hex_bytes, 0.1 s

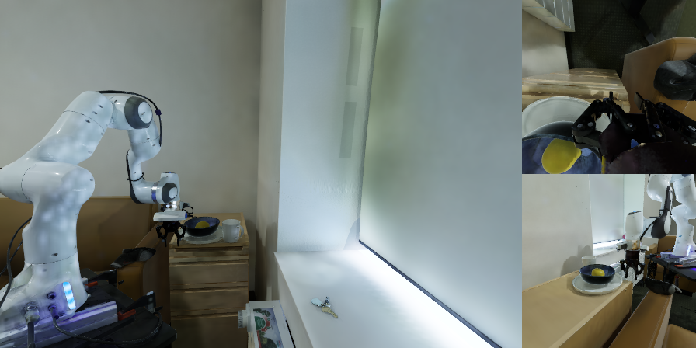R -422 504 1235, 0 100 -1, -99 0 -14, 53. Camera 516, 0 13 99, 100 0 0

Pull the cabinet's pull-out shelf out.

7F780281F800800800671
